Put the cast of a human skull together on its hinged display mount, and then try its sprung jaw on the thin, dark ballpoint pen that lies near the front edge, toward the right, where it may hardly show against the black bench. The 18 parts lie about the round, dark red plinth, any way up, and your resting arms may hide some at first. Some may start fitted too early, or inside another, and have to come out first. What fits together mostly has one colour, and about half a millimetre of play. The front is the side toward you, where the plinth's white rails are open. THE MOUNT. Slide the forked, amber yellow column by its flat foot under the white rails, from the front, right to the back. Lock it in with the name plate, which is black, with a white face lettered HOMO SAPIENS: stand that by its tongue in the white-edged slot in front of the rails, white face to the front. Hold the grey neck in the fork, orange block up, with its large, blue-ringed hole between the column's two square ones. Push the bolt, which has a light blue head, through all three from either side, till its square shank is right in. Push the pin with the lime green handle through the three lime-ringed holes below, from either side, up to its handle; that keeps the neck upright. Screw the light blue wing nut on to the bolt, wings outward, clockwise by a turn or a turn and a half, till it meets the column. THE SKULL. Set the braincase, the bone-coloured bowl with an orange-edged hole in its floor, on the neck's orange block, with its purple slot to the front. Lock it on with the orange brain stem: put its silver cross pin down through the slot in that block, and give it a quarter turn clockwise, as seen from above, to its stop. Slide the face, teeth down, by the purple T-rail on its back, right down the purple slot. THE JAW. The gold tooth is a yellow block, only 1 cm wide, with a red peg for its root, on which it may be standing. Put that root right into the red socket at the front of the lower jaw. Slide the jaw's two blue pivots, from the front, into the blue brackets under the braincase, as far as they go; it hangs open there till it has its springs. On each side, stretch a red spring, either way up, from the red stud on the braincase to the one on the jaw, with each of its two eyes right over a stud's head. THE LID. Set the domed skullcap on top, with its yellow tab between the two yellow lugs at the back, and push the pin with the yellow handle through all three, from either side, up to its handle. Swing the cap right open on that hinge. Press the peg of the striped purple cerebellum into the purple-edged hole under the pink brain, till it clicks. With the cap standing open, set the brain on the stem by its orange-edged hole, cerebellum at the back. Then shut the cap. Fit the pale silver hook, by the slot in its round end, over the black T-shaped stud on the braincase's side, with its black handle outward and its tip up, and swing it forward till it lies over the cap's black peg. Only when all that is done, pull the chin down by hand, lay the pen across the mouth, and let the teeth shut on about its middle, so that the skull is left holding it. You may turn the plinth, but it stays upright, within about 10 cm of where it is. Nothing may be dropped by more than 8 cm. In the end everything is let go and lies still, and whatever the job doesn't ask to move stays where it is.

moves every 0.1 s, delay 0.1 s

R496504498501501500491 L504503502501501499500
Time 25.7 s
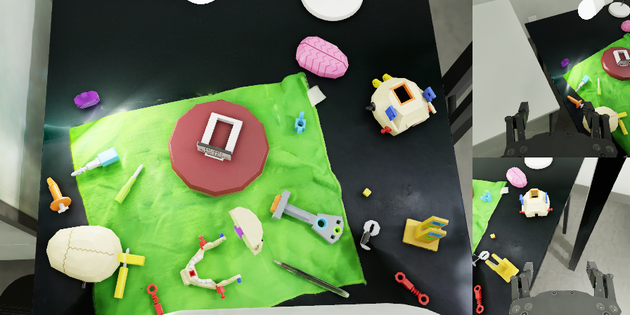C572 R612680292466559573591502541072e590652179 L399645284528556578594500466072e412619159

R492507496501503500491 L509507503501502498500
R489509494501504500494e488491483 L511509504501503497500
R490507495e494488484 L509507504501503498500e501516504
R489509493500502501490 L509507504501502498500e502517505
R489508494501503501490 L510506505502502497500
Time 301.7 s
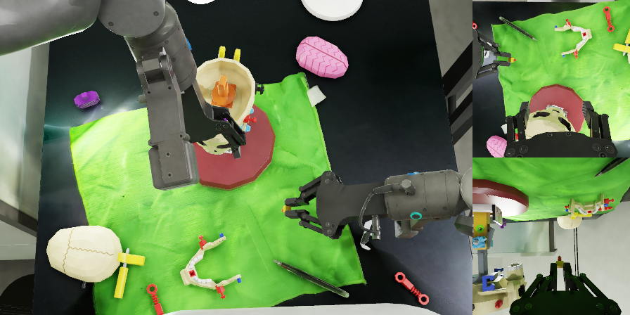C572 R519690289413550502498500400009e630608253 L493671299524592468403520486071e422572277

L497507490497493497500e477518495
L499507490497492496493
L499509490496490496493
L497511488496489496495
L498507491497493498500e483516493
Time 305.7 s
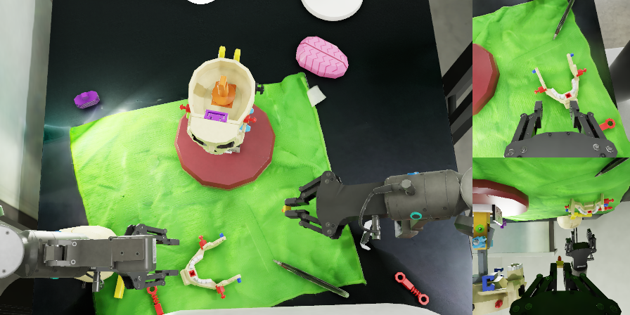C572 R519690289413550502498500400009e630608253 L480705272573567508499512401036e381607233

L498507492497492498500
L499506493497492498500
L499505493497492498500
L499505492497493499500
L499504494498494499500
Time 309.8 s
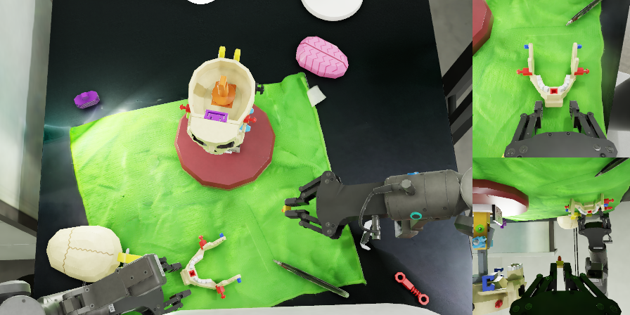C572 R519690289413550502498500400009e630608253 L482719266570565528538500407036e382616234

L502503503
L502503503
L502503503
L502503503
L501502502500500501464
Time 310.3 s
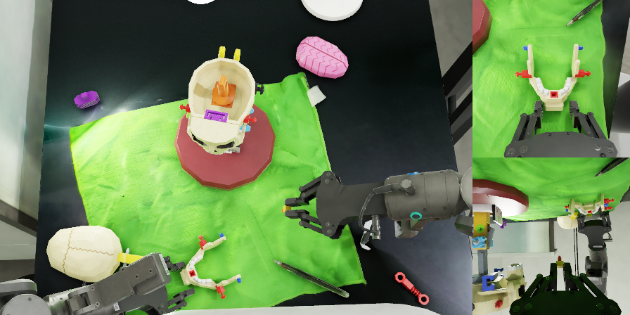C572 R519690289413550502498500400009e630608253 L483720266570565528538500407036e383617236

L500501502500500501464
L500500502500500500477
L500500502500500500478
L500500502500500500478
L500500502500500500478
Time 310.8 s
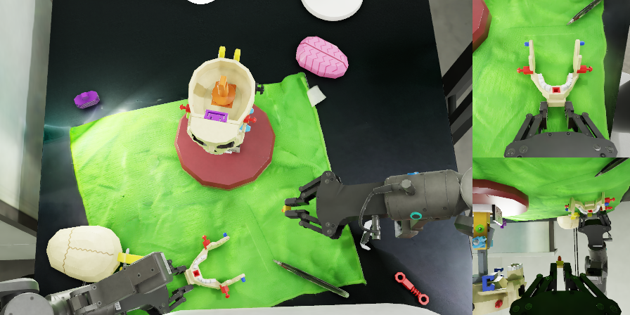C572 R519690289413550502498500400009e630608253 L483721266570566528538500407023e383618236

hold
hold
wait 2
L500499500500500500514
L501499500500500500506
L502500500
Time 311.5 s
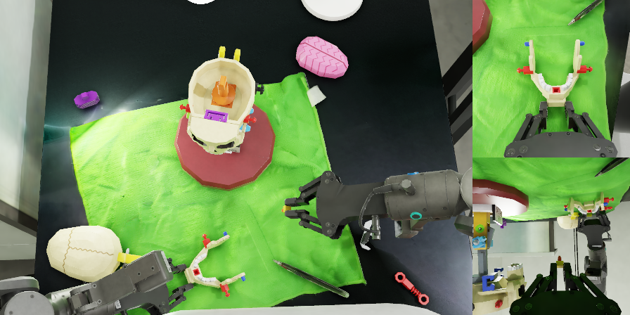C572 R519690289413550502498500400009e630608253 L483721267570566528538500407027e383618236

L502501500
L502502500
L501503500
L501502500
hold
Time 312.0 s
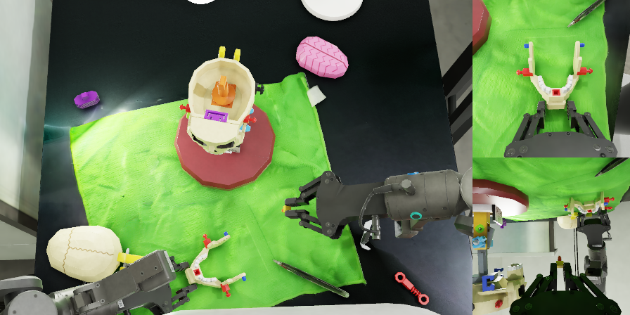C572 R519690289413550502498500400009e630608253 L484721267570565528537500407029e384619237

L499501500500500500471
L499501499500500500471
L499501499500500500478
L499501499500500500478
L499501499500500500478
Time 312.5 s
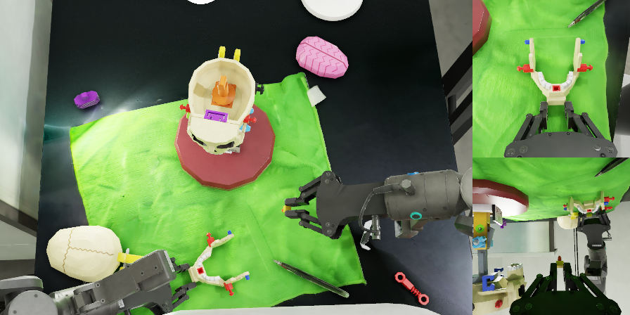C572 R519690289413550502498500400009e630608253 L484721267570565528538500407023e384619237

hold
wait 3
L500500500500500500514
L500499500500500500511
L501499500500500500509
hold
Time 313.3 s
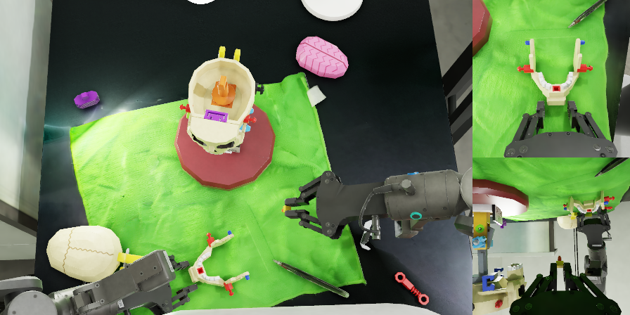C572 R519690289413550502498500400009e630608253 L484721267571565529538500407031e384619237

L501499500499501503500
L501499500498500506500
L502499501497500507500
L503499501497500507500
L503499501498500505500
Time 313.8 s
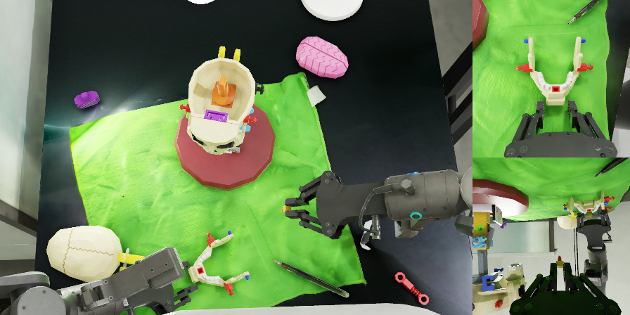C572 R519690289413550502498500400009e630608253 L484721267565571527538500407032e384618238

L503499501498500504500
L502500501498500505500
L502500502498500505500
L502500502498500504500
L502500502499500504500
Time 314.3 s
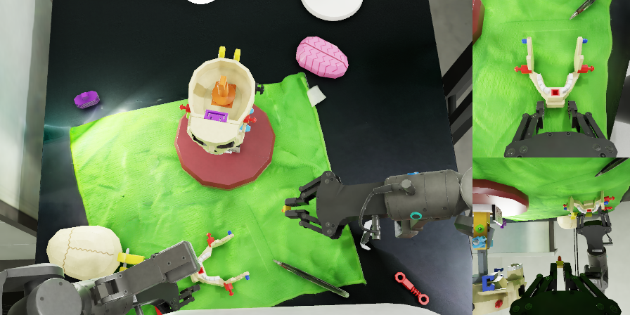C572 R519690289413550502498500400009e630608253 L485721267559577524538500407032e385618240

L501500501499500503500
hold
hold
hold
hold
L500501501
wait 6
L500501501500500500495
L500501501500500500495
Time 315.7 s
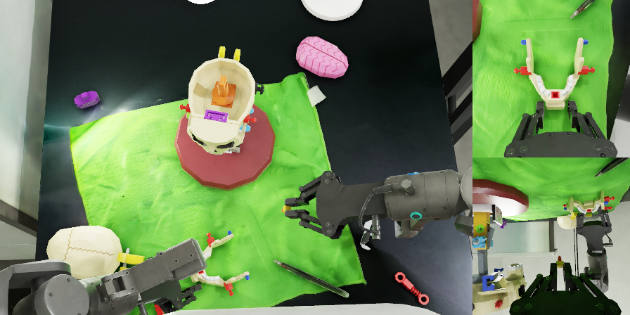C572 R519690289413550502498500400009e630608253 L485721267556579523538500407032e385619241

hold
hold
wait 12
L499501502500500501494
L499501502500500501494
hold
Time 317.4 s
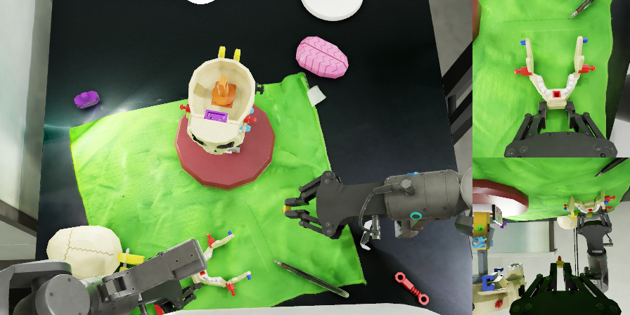C572 R519690289413550502498500400009e630608253 L486721267556579523538500407025e385619242

hold
hold
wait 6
L499500501500500500477
L499500501500500500477
L499500501501500500478
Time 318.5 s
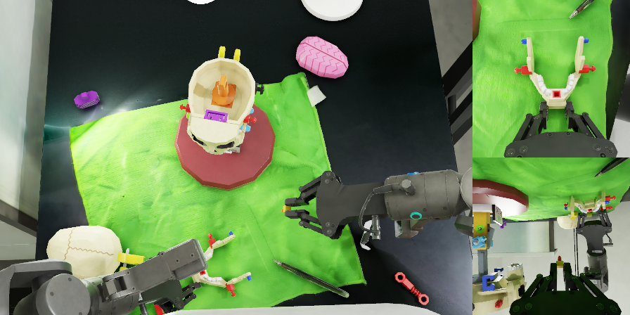C572 R519690289413550502498500400009e630608253 L486721267556579523537500407024e385619242

L499500501501500500478
L499500501500500500478
hold
hold
hold
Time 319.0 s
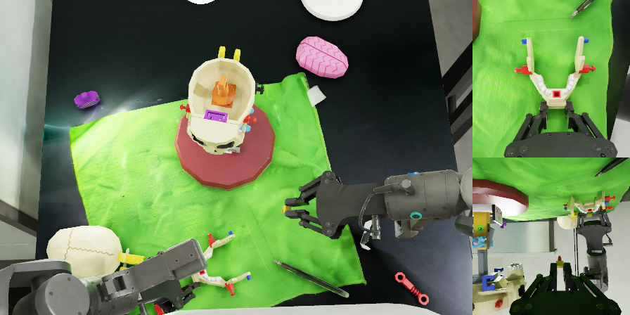C572 R519690289413550502498500400009e630608253 L486721267556579523537500407024e385619241

hold
L500494501500499500490
L501488501501499499490
L504483501501499497490
L506486501501500497490
L508489505503495493490
L509488509506490489490
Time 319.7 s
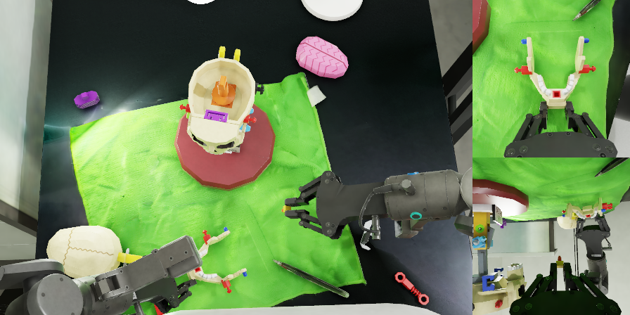C572 R519690289413550502498500400009e630608253 L485718269557578526541501409024e384617239

L506491509507487490490
L505493508506486493490
R494501499498500496492 L507495504505489495490
R488502499496500493492 L508494502504491495490
R484498498495499493492 L508494503503492495490e503512497
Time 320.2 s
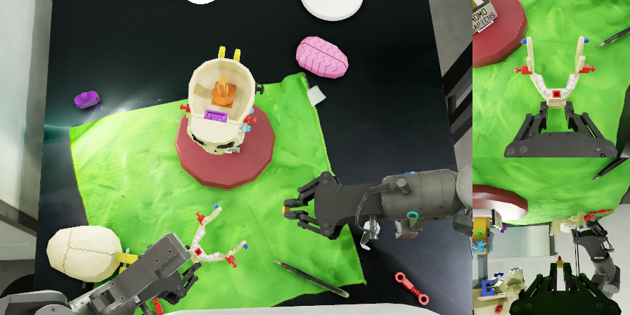C572 R518691289416554501498497400009e629608254 L486715274557567547560505420024e384621237

R488498499496499495492 L507495502502494496490
R487497498497499494492 L507494504503493496490
R487498497496500492492 L507493505504492495490
R484495496496500493492 L508492505504492495490
R488496498497500494492 L507494504502494496490
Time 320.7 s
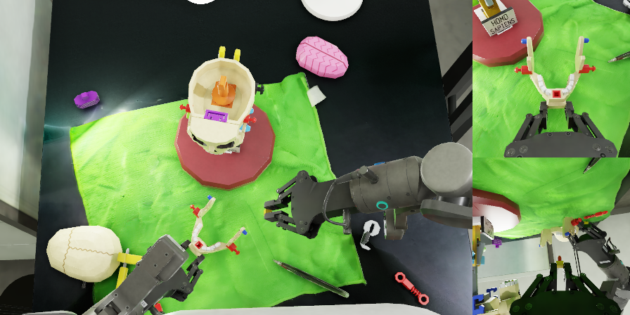C572 R511691288423564495497489401009e625607262 L486714277552561559572506431024e386626237

R488497497498499494492 L507494504503494496490
R487497497497500493492 L506493506504492495490
R485496496497500492492 L507493505503492495490
R487496498498500493492 L507494504502493496490
R487497498499501494492 L507493504503493496490
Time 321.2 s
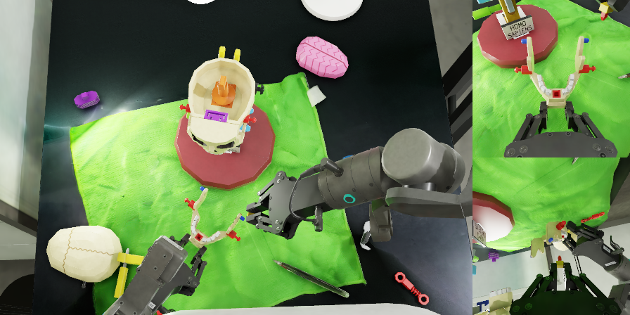C572 R505690286432573491494483402009e619605271 L487712279546556569581505441024e389632237

R487498498500503493492 L507493505504492495490
R485498496500503492492 L507493506504491495490
R487498496500502494492 L506494504503494496490e507514495
R487500498502503495492 L507494504503494495490e506513493
R487503500503505495492 L505494505503492495490
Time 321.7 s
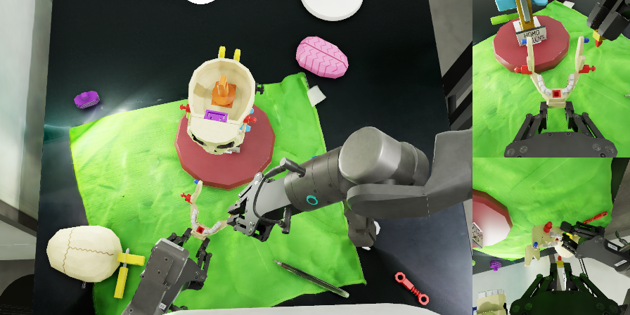C572 R499690286442581494486483402009e611606279 L487710282539549578588504453024e392639237

R486504497503505495492 L506494505503493495490
R488504498503504495492 L506494505503494496490
R492502497502502497492 L505495504502495497490
R493502499502503499492 L506495501501498497490e502506489
R493504499503504499492 L505496501e499503487
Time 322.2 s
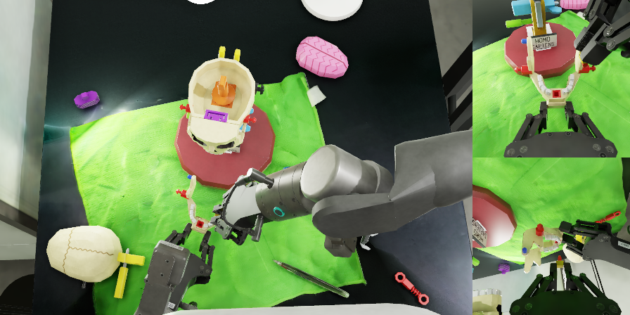C572 R494691286448585502478489403009e604608284 L488710284532545584593503463023e396644236

R492504498503504498492 L502497500
R492503498502503498492 L503496500
R492502499502503499492 L503496501
R494503500502503499492 L503497500
R495503499502502499492 L503498500
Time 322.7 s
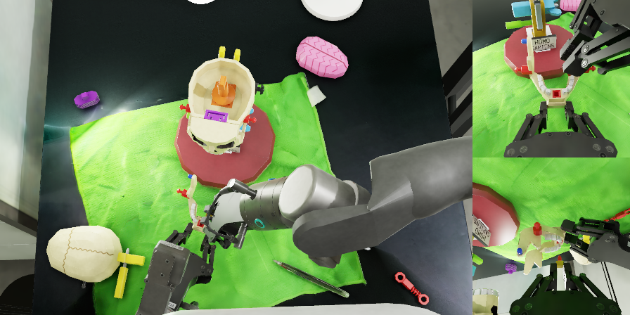C572 R491693286451587511471496404009e598611286 L488709284532544584593502464023e395645233

R495503500502502499492 L502498500e499501490
R495502500501502499492 Le498501489
R497503500 L498501500
R498503500500501500492e499508499
R499504500e499509498
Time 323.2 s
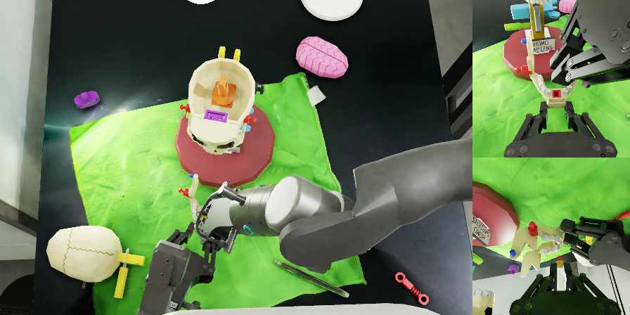C572 R489694286453587514468498405009e595613288 L489708284532544584593501464023e395645231

R499504500501501500492
R499504501
R498505500 Le499500491
R499505500500501499492 Le499501491
R500505500
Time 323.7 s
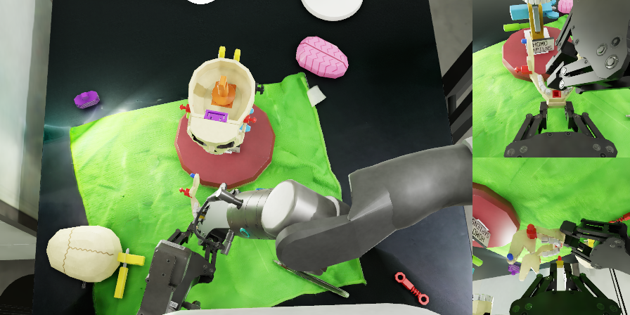C572 R488696287453587516467499406009e594616287 L489708284533543584593501463023e395645230

R499505500500501500492
R499505500
R500503499
R500502500
hold
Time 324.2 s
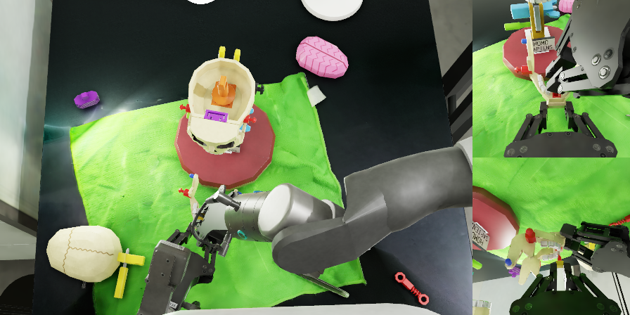C572 R488697287454587516466500406009e593617288 L489709284532544584593501464023e395646229

hold
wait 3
R501501500501501498492
R501501500502502497492
R500501498
R500501499
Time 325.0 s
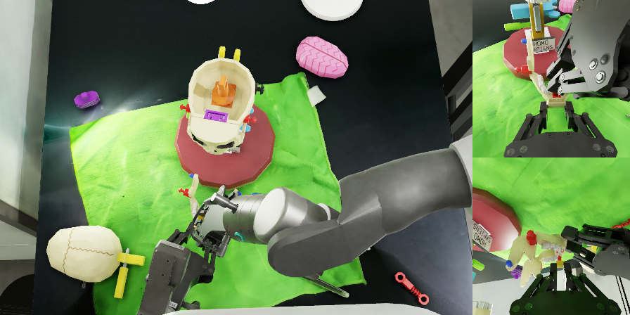C572 R488698287456588518465502407009e592618288 L489709284532544584593501464023e395646228

R500502499
R500502500
R500503500
R500503500
R501503500
